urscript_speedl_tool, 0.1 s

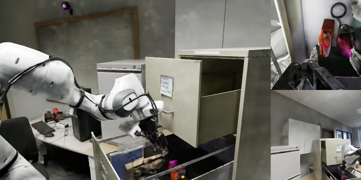R 91 417 662, 40 91 1, -42 18 89, 65. Camera 795, -1 23 97, 100 3 0

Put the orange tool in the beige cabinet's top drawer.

speedl(in_tool([0.002, -0.010, 0.047, -0.11, -0.10, 0.21]), a=5)
rq_move(67)
